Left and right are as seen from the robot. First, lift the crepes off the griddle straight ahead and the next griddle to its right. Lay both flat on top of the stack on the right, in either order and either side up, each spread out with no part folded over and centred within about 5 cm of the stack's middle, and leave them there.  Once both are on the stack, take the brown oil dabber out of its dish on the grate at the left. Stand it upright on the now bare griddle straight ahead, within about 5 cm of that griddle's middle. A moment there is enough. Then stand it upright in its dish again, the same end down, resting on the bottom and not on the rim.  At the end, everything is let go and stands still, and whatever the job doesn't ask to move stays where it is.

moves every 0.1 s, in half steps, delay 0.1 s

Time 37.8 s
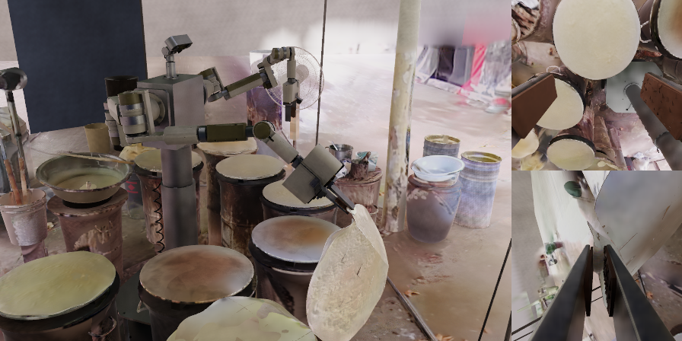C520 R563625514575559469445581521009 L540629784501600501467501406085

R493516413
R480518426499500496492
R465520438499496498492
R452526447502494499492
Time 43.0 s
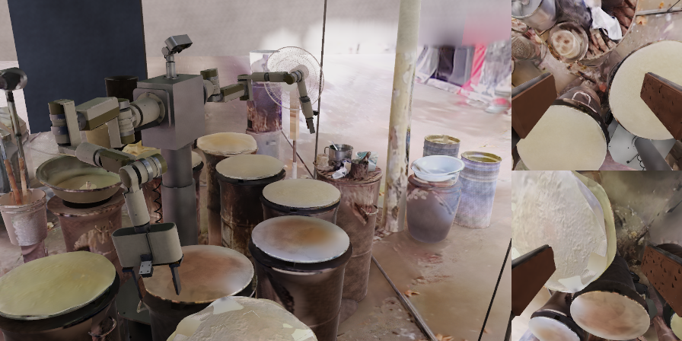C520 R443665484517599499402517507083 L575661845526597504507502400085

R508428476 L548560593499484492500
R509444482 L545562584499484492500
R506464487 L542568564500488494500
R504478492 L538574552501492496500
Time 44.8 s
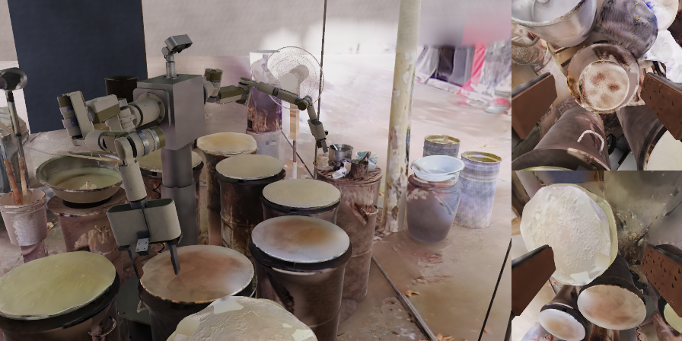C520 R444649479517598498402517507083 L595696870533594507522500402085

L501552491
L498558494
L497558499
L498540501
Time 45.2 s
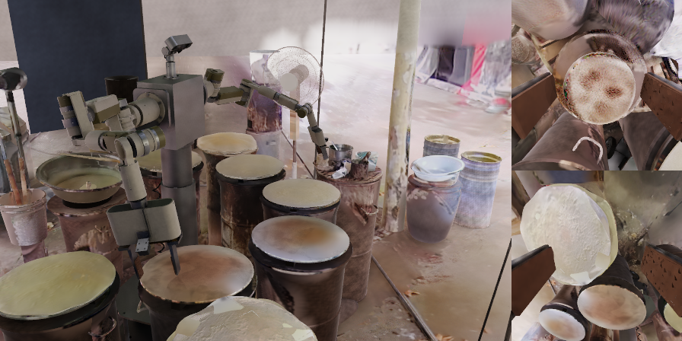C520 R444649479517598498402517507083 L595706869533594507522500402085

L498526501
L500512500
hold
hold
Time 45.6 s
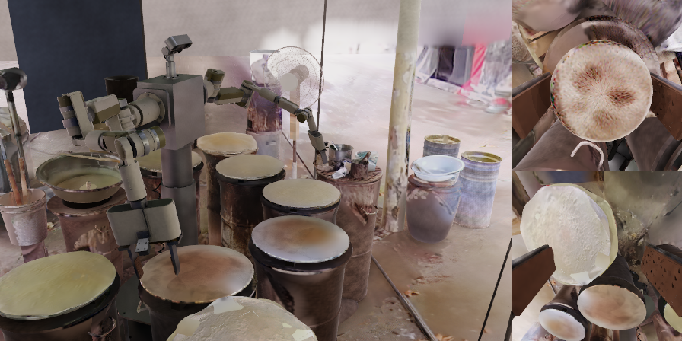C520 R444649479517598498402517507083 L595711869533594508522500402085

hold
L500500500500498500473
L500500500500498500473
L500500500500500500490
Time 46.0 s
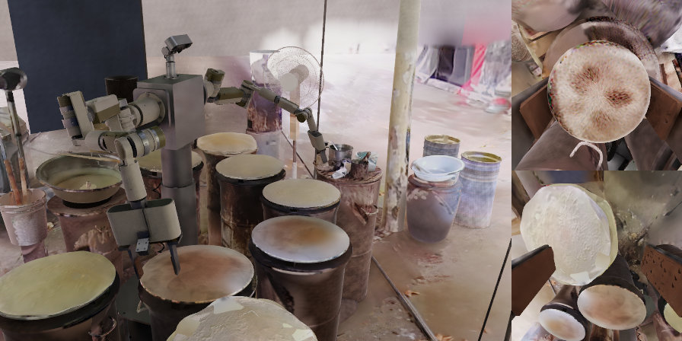C520 R444649479517598498402517507083 L595711869533594508522500403066

L500500500500500500493
L500500500500500500494
L500500500500500500494
L500500500500500500504
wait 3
L500490500
L500480500
L499460498
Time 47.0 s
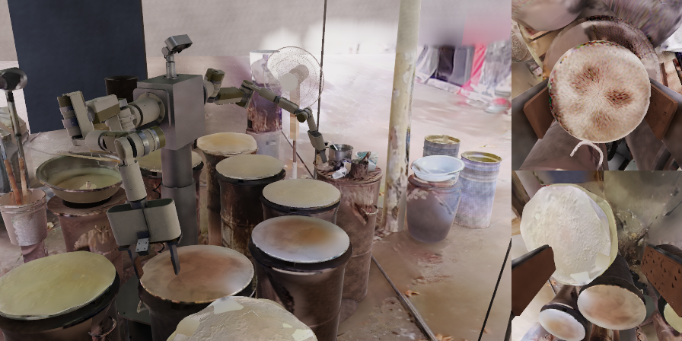C520 R444649479517598498402517507083 L595710869533594508522500403064

L499442498
L498430484
L495424468500504500500
L491432444499510498500
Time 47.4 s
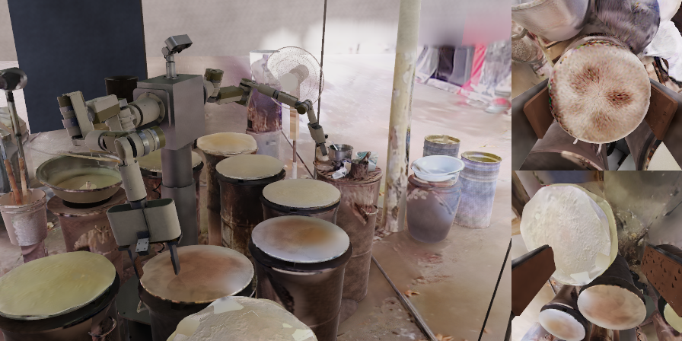C520 R444649479517598498402517507083 L594698866532594508522501402064

L484442425499512498500
L477462404500516500500
L475478386499518498500
L471488375500520500500
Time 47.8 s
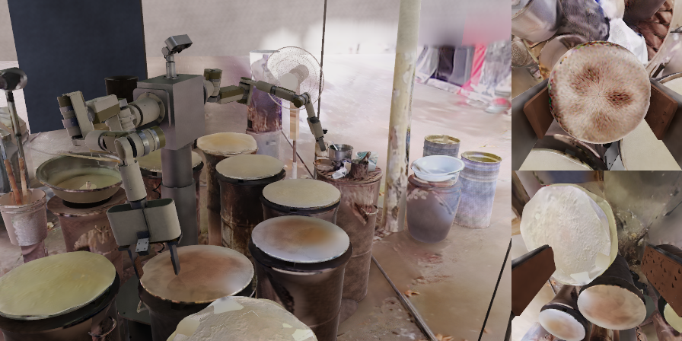C520 R444649479517598498402517507083 L590688849533594504512500401064

L470492368500522500500
L470492368500520500500
L469492369500520500500
L468494367497522499500
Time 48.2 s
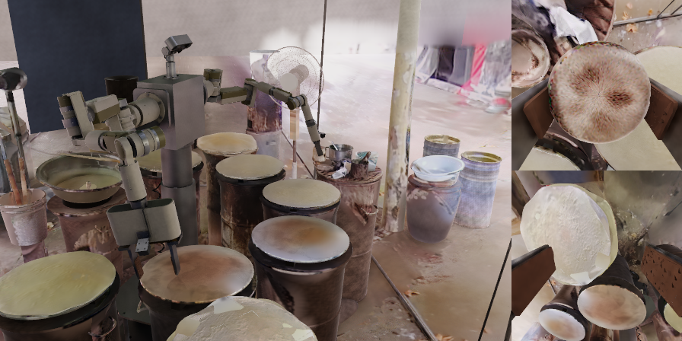C520 R444649479517598498402517507083 L583686821533594499497501400064

L469494369498522501500
L469494369500522500490
L470492366500522500504
L468494367500520500500
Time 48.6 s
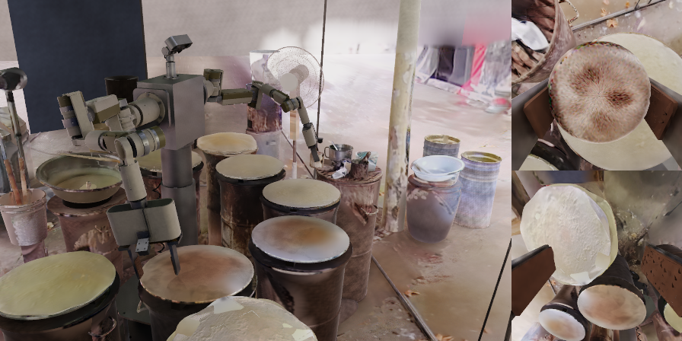C520 R444649479517598498402517507083 L576685793533594494481500402064

L468494367499520498490
L466500368500522500490
L465502366500522500504
L465504366500520500500
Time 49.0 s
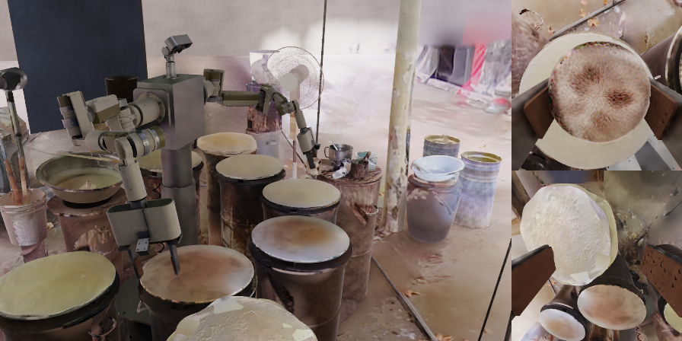C520 R444649479517598498402517507083 L569684765531594489466500406064

L465506366498520501500
L465508366498522501500
L466510368500522500500
L465512366500522500500
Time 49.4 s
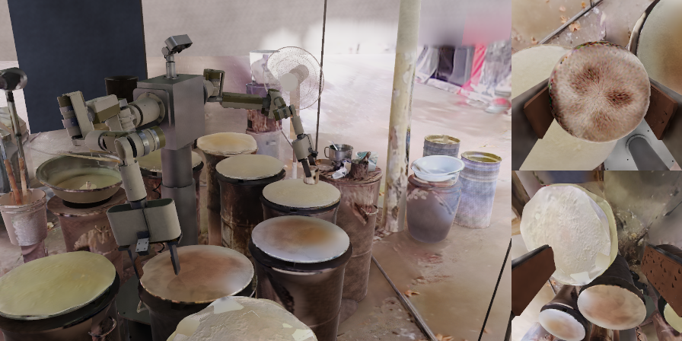C520 R444649479517598498402517507083 L563685737530594484452500412064

L464512368500520500500
L464510368500520500500
L463510367500522500500
L462510367500522500500
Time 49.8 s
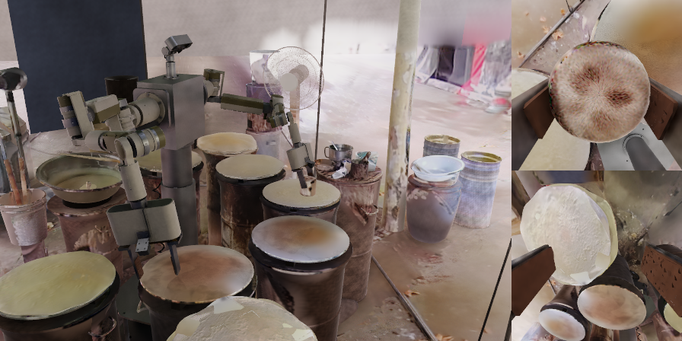C520 R444649479517598498402517507083 L556687710527594480439500421064

L462510367500520500500
L463512371500520500500
L464514375500520500500
L469522394500516500500
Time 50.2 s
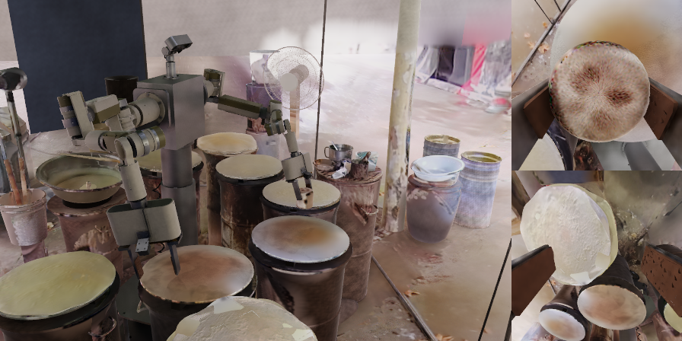C520 R444649479517598498402517507083 L550690682524594476428501431064

L473530412500512500500
L477542436500510500500
L487548456500506500500
L490554478
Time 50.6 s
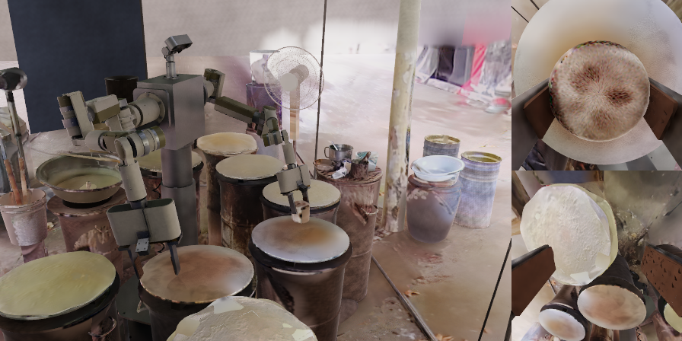C520 R444649479517598498402517507083 L545697665521594474422500438064

L498556494
L496548499
L497538499
L497526499
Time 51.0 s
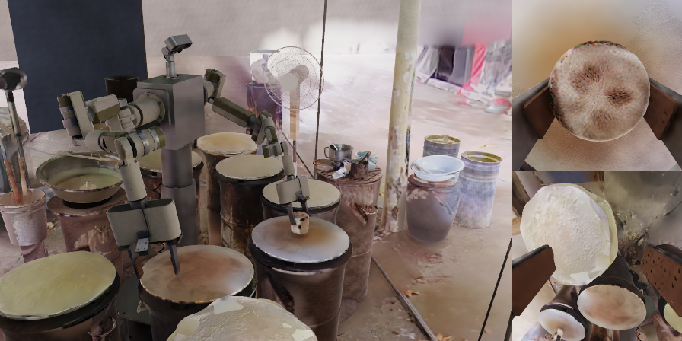C520 R444649479517598498402517507083 L544708664521594474422500438064

L498514501
L498506501
hold
hold
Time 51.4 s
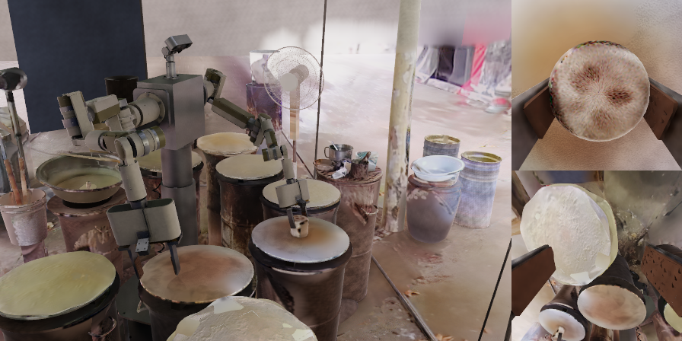C520 R444649479517598498402517507083 L544711664521594474422500438064

hold
L500502500
L500504500
L500504500
L502506499
L500506500
L500500500
L500500500
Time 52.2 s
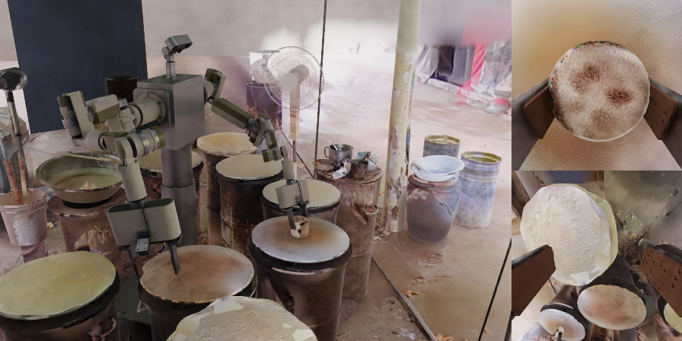C520 R444649479517598498402517507083 L544712663521594474421500438064

hold
hold
L500500500500500500514
L500500500500500500514
hold
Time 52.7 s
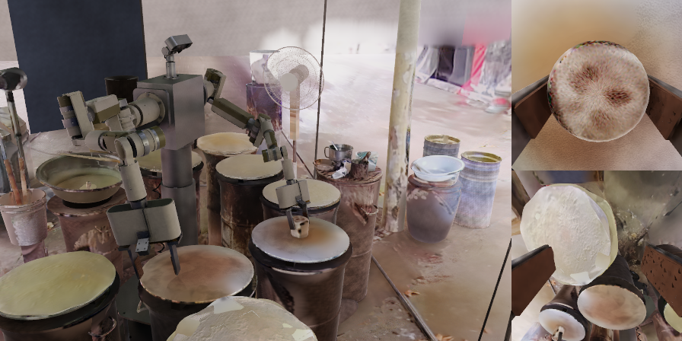C520 R444649479517598498402517507083 L544712663521594474421500438075

hold
hold
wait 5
L500500500500500500480
L500500500500500500480
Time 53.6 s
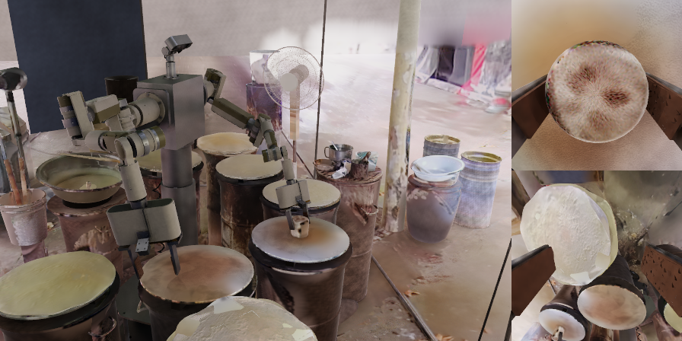C520 R444649479517598498402517507083 L544712663521594474421501438072

L500500500500500500491
L500500500500500500493
L500500500500500500493
L500500500500500500493
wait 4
L500490500
L500480500
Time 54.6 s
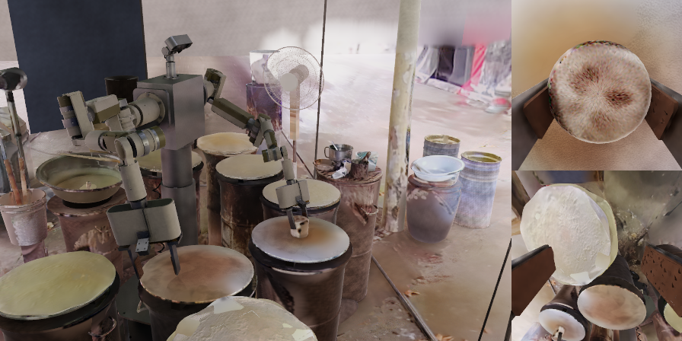C520 R444649479517598498402517507083 L544712663521594474421500438065

L501464504
L503446508
L509438525500496500490
L515436541499492498490
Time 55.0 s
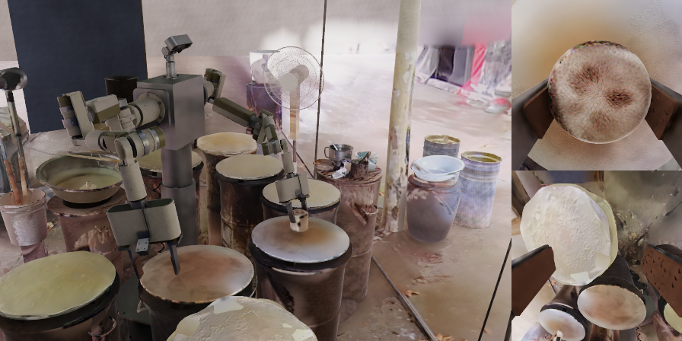C520 R444649479517598498402517507083 L544703665521594474422500438065

L520442567499490498504
L526450586500488500500
L534466607500484500490
L537480623500480500490
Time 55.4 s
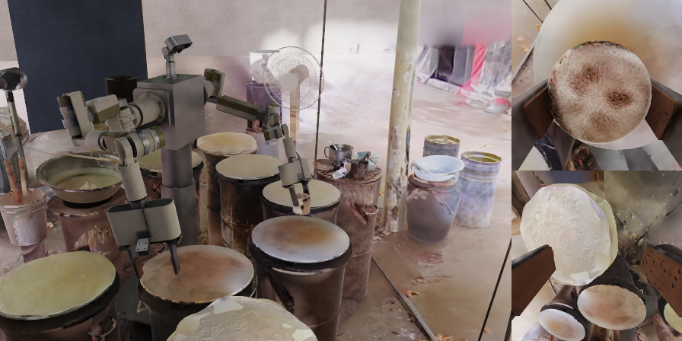C520 R444649479517598498402517507083 L548692680523594475427500431065

L539486628500480500504
L537488629500480500500
L538488631500480500490
L538488631499480498490
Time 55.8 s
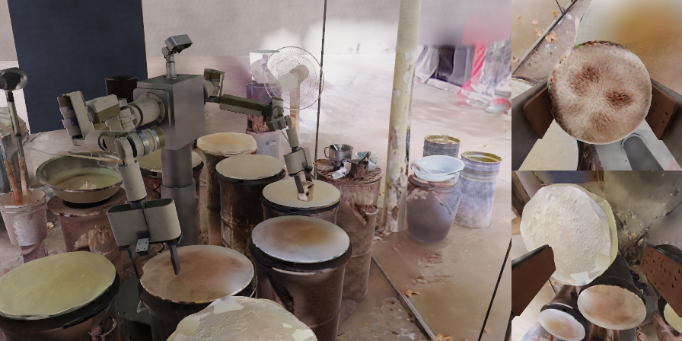C520 R444649479517598498402517507083 L554689707526594479438499421065

L537486633500478500504
L536488632500480500500
L537488629500480500490
L536488632500478500490
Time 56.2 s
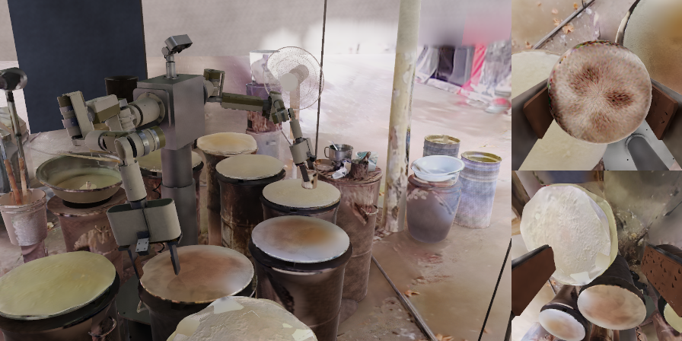C520 R444649479517598498402517507083 L562686735529594483451500413065

L536488632500478500504
L536490632502480499500
L536494632502480499490
L534496632500478500490
